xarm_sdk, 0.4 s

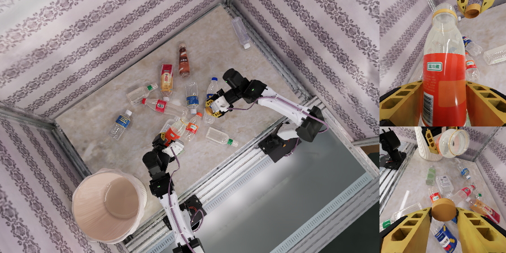R 297 -82 219, 14 83 -54, 97 -1 23, 39. L 304 139 224, 53 -69 -49, -83 -33 -44, 58. Camera 148 148 1368, 12 -9 -99, -61 -80 0
right.set_servo_cartesian([296.5, -81.8, 218.9, 156.7, -53.7, 108.5])
right.set_gripper_position(353)
left.set_servo_cartesian([303.5, 138.9, 223.6, -137.8, -48.7, -102.6])
left.set_gripper_position(528)

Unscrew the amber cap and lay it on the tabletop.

right.set_servo_cartesian([290.8, -109.2, 202.6, 161.1, -48.1, 101.3])
right.set_gripper_position(0)
left.set_servo_cartesian([295.5, 185.3, 277.3, -139.6, -48.6, -91.5])
left.set_gripper_position(153)
